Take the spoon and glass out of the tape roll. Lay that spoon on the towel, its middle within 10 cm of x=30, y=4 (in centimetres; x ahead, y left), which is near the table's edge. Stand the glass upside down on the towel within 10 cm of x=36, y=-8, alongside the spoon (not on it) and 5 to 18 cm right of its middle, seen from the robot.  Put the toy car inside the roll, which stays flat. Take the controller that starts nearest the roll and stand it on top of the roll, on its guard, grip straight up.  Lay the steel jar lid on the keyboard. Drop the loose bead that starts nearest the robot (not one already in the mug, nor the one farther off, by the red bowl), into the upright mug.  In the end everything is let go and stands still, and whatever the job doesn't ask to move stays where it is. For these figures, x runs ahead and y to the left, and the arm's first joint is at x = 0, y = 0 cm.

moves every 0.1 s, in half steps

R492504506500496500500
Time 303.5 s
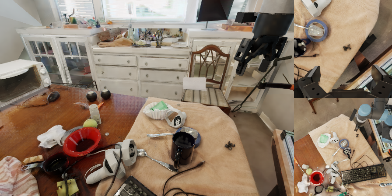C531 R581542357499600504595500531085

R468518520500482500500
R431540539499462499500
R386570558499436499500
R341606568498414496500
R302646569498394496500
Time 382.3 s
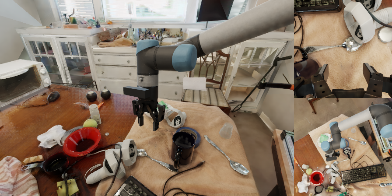C531 R498596354501596472416516552058

R363554520468422522500
R372558517468426525500
R382560513471432525500
R396558509471438525500
R410556506475444524500
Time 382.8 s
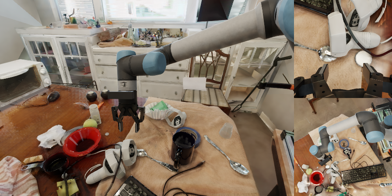C531 R480604357502591458402509515058

R424550503480452522500
R439542501482462519500
R456532500486472515500
R473522500492482509500
R484514499495490506500
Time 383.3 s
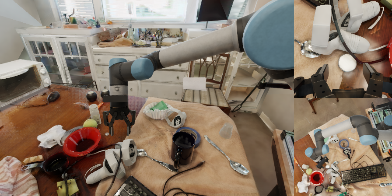C531 R471610358503587451400501496058

R491508497497496503500
R496504499
R497502497
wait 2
R498512493
R499522486
R499530480
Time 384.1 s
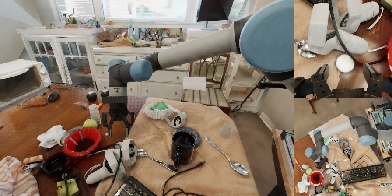C531 R470611358502587450400500495058

R501530482
R502534480
R503536479
R503540476
R505542474
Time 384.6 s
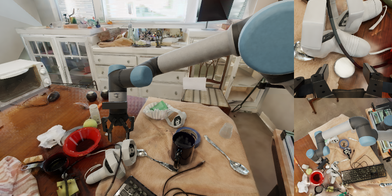C531 R470615355502587450400499495058

R503534479
R504524484
R504516490500500497460
R504510493500500497460
R504508496500500497460
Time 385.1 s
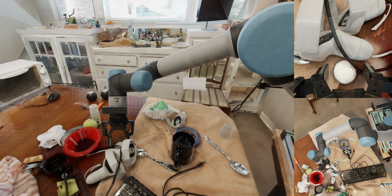C531 R470619353502587450400500495058

R503504497
R504502498500500500460
R503498500500500500461
R503498500500500500461
R503496500500500500461
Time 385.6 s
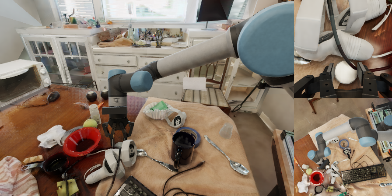C531 R470619352502587450400500495038

R503496500
R503498500
R503498500
R503498500
R503478511
R502460521
R502440530
R498424537
R497406538500502500490
R496392537501504501490
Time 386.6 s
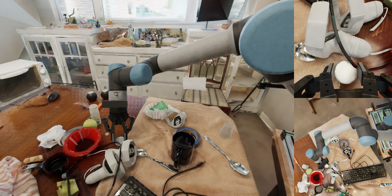C531 R470614355503586450400501495038

R499374521501510501490
R502358504501516501490
R514360470501522501490
R523364440501524501490
R534376414500524503490
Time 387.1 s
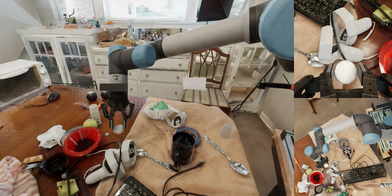C531 R472595354499586450400501504038

R540386395500524503490
R541392385500524503490
R544396380500524503490
R545398378501524501490
R547400377501524501490
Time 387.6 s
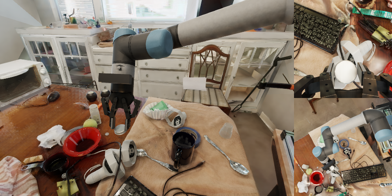C531 R478580337493586450401501516038

R535422407501518501490
R525444435501512501490
R514464464500506503490
R508478483
R503484491
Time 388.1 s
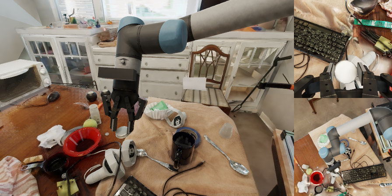C531 R481573327490587451402501522038

R500488497
R500490500
R499492501
R499496501
hold
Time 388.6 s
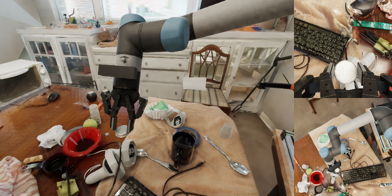C531 R482572327489586451403500522038

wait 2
R500508497
R498528485501504499490
R500558465501508499490
R504592440501514499490
R511624415501518499490
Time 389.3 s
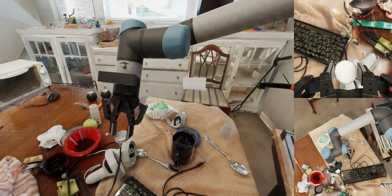C531 R481576323487587452403500525038

R520646393501522499490
R534658379501524499490
R548658370500526497490
R559650369499526499490
R565634377499524499490
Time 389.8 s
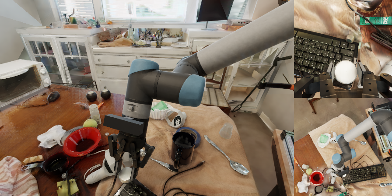C531 R486598306481587455407499537038

R563610394497520500490
R554582419497514500490
R539556446499510499490
R526536467499506499490
R516522482
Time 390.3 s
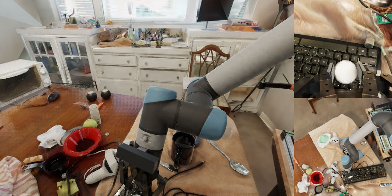C531 R492609295477587455410499544038

R510516490
R507512496
R506510497
R504508498
R503506497
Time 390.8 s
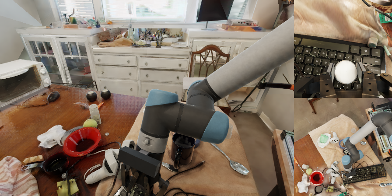C531 R493610294478587455410499544038

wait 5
R499500501
R499502501
R499504501
R499506501
R499506501
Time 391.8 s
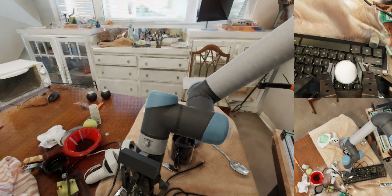C531 R493611294478587455410500544038

R499508501
R499506501
R500506500
R501508501
R501508501
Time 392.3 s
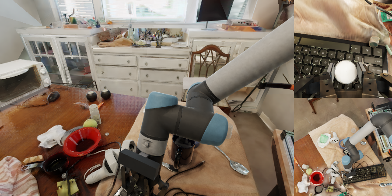C531 R493612294478587455410500544038

R501508501
R501508501
R500508500
R500508500
R500508500
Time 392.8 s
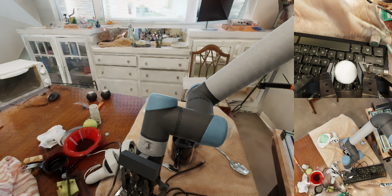C531 R493613294478587455410500544038

R501510501
R500500500
hold
R501498499
R500496500
R500494500
R500492500
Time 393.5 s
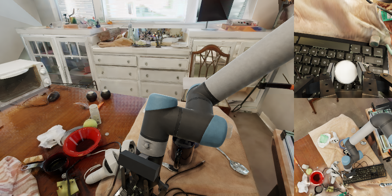C531 R493613294478587455410500544038

R500492500
R499494501500500500518
R499494501500500500518
R497494500501500501518
R497494500501500501518
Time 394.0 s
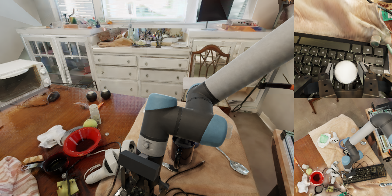C531 R493613294478587455410500544043

R497494500501500501513
R497494500
R497496500
hold
hold
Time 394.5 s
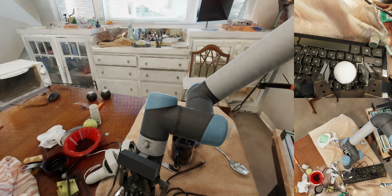C531 R493612294478587456410499544056

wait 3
R511464521499500501500
R521424542497500503500
R539402575495502506500
R556390601493502507500
R568390621492504512500
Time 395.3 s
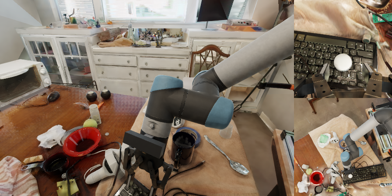C531 R495603300476586455410498544056

R575394630492504512500
R562422601493502510500
R562422604493502510500
R563422605492502509500
R568412618490502510500
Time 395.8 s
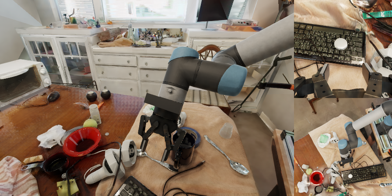C531 R505587319469582452411494546056

R574406629492504512500
R577400635491504513500
R560424603493504510500
R560422603493502510500
R560418608492502512500
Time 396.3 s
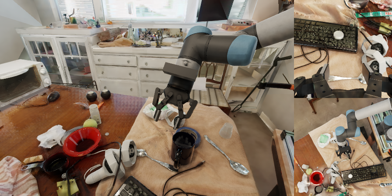C531 R515574337464578450413491548056

R567410619492502512500
R553428596493502510500
R538448568495502506500
R523470537
R512484519
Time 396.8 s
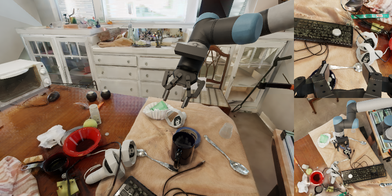C531 R522564349460575448413488549056

R506492508
R503496506
hold
hold
hold
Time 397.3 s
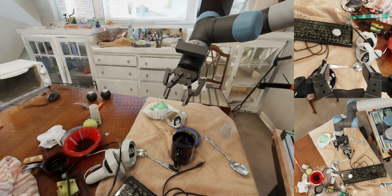C531 R522563350460575447414488549056

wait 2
R502512513
R509540555499500501500
R524582612496500504500
R547628675493502507500
R577670722490502510500
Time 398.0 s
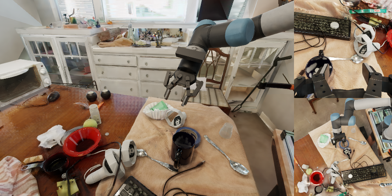C531 R525571362459574446414488549056

R569644684492502509500
R593662696491502513500
R616672693489504517500
R597638651492504514500
R611644645491504516500
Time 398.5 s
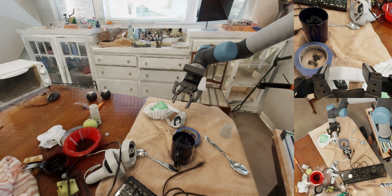C531 R538595391453568444416484551056

R608634622492504517500
R594612599492504514500
R569582567495502512500
R542552540496502507500
R523530519
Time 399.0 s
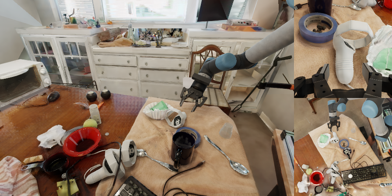C531 R551609405448563443418480553056

R512516508
R506510503
R503506500
R501504499
hold
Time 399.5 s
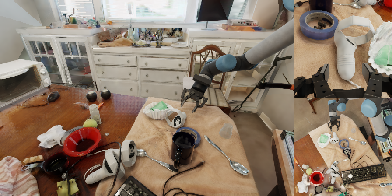C531 R552611406447562442418480553056

hold
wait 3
R493502490501500499491
R485504481501500499491
R485504478501500499491
R479504472
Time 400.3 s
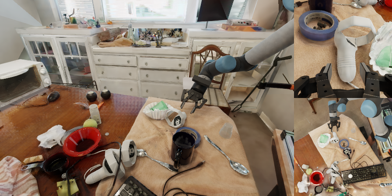C531 R551611404447562442418480553047

R476506470
R481504474
R479510475
R479514478
R481520482
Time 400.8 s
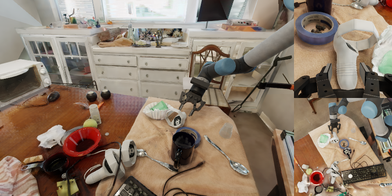C531 R548613400448563442418480553047

R482524484
R483530486
R484532488
R487526491
R491518492
